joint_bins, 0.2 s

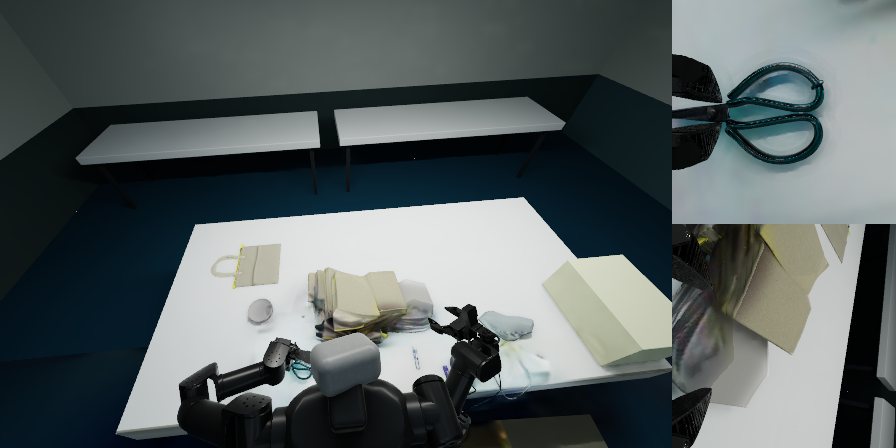R joints 3 -8 -46 -130 31 48 94, 383 -434 234, 76 34 -56, 40 -91 -1, 92. L joints -39 60 -82 -129 -35 55 -73, 294 233 23, 2 5 -100, -95 32 0, 20. Camera -70 12 1349, 68 -4 -73, -9 -100 -3

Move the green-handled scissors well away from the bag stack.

128 128 128 128 128 128 128 255 131 134 132 127 134 127 133 4
